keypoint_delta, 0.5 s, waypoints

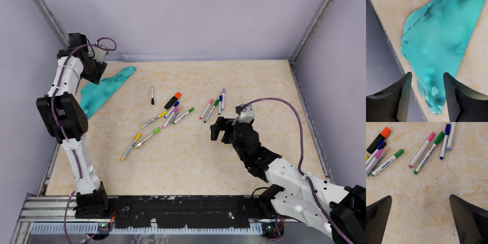R 135 740 392, -22 38 90, 95 28 12, 87. L -433 736 643, -12 86 50, 88 32 -34, 45. Camera 856, -3 87 49, 100 3 0

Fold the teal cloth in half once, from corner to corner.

R500500500 L503475492493492516501491509
